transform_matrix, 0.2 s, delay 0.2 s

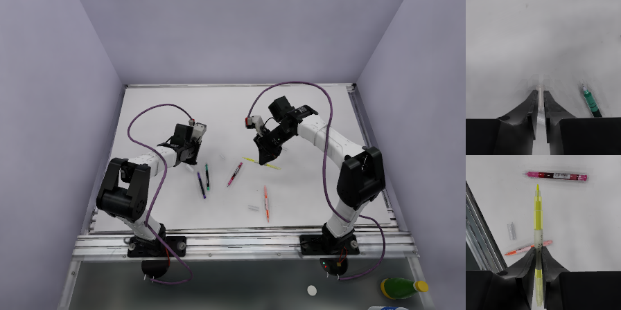R 272 -68 138, -10 61 -79, 85 -37 -39, 8. L 346 196 28, 54 -20 -82, -35 -94 0, 9. Camera -167 45 951, 49 -1 -87, -1 -100 0
right matrix: 0.525 0.846 -0.098 0.272 0.703 -0.366 0.610 -0.068 0.480 -0.389 -0.786 0.138; gripper: 0.008
left matrix: 0.770 -0.346 0.537 0.346 -0.285 -0.938 -0.196 0.196 0.572 -0.002 -0.821 0.028; gripper: 0.009

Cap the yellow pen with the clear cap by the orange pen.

right matrix: 0.533 0.832 -0.155 0.279 0.699 -0.330 0.634 -0.064 0.477 -0.446 -0.758 0.142; gripper: 0.000
left matrix: 0.769 -0.348 0.537 0.346 -0.284 -0.938 -0.200 0.196 0.573 0.001 -0.820 0.037; gripper: 0.000
